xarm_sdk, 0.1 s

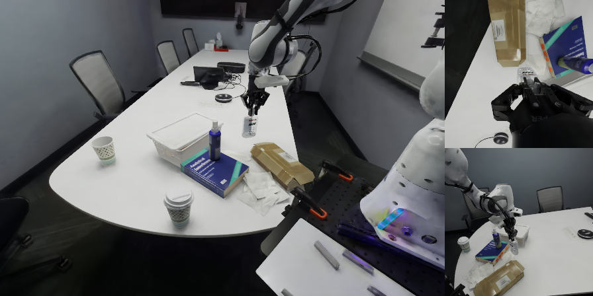R 568 -147 224, 0 1 -100, 35 94 1, 25. Camera 90 546 607, 56 -59 -57, -71 -71 4
arm.set_servo_cartesian([568.2, -147.1, 224.2, 179.6, -0.1, 159.5])
arm.set_gripper_position(239)

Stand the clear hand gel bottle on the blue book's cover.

arm.set_servo_cartesian([546.2, -106.8, 238.3, 180.1, 0.1, 166.0])
arm.set_gripper_position(0)
